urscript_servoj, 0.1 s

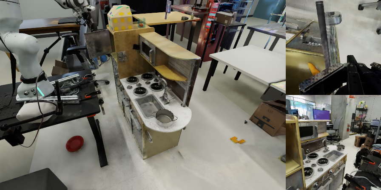R joints 56 17 -5 -104 -5 128 39, 425 508 416, 13 4 -99, -26 96 0, 0. Camera 389 -976 786, 26 73 -63, 94 -34 -1
servoj([0.9819, 0.3050, -0.0910, -1.8162, -0.0795, 2.2308, 0.6757])
rq_move(255)

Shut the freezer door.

servoj([0.9833, 0.1722, -0.1447, -2.0300, -0.1706, 2.3863, 0.7151])
rq_move(254)
